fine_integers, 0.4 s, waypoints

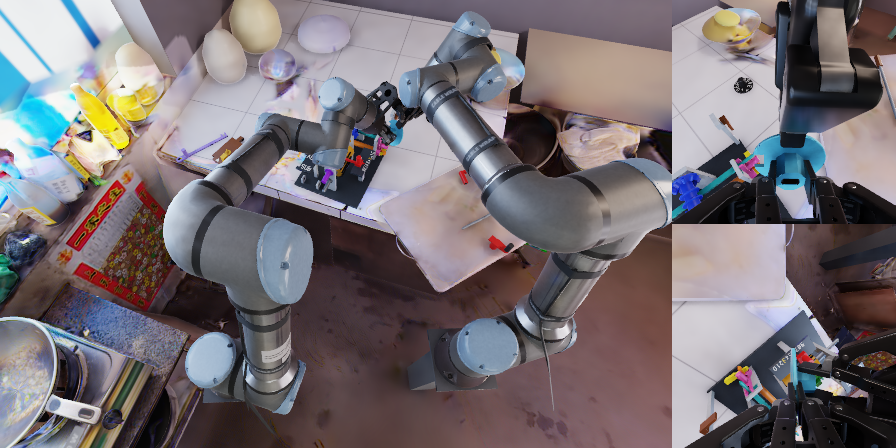R 610 -184 276, -4 41 -91, -42 82 39, 5. L 600 -154 252, 32 -52 -79, -91 -40 -10, 29. Camera -122 18 1068, 47 0 -89, -4 -100 -2
60991,-18364,27636,-6729,29488,6463,451,60011,-15367,25204,22757,-15417,8468,2882

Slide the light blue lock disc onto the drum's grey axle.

60992,-18343,27626,-6722,29485,6486,1803,60011,-15367,25204,22757,-15417,8468,17
